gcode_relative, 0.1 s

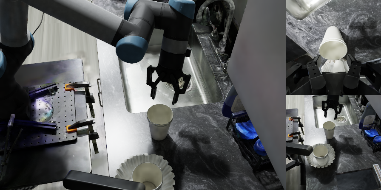R 554 -233 172, -24 -40 -88, 86 -50 0, 58. Camera 369 -813 902, 13 63 -77, 98 -20 0

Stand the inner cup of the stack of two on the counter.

G91 G1 X-3.5 Y-5.7 Z-9.7 A0.0 B0.0 C0.0 S58.1
